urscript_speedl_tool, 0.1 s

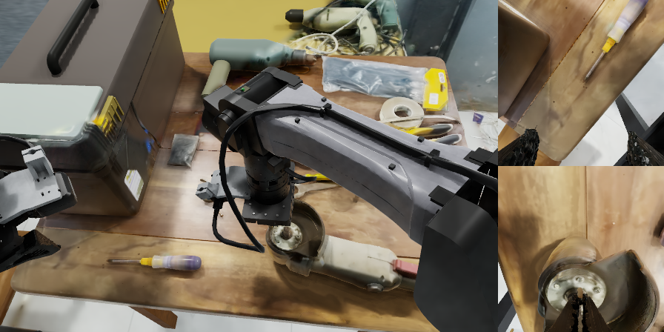R 7 525 238, 5 99 -10, 15 9 98, 6. L -307 430 187, 20 96 21, 48 9 -87, 59. Camera 636, -5 84 55, 100 6 0

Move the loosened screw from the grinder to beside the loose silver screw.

speedl(in_tool([0.000, -0.001, -0.003, 0.00, 0.00, 0.00]), a=5) # right
rq_move(255) # right
speedl(in_tool([0.006, -0.002, 0.003, 0.00, 0.00, 0.00]), a=5) # left
rq_move(93) # left
